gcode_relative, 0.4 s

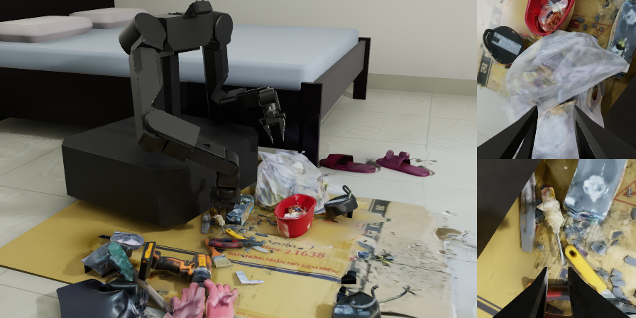R 307 -170 91, -31 28 -91, 81 57 -10, 22. L 306 198 254, 41 -22 -88, -82 -51 -26, 39. Camera 1288 -1537 898, -52 78 -34, 83 56 0

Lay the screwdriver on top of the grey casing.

T1 G91 G1 X-8.9 Y6.6 Z-3.5 A0.0 B0.5 C6.8 S22.0
T2 G91 G1 X0.0 Y0.0 Z0.0 A0.0 B0.0 C0.0 S39.9
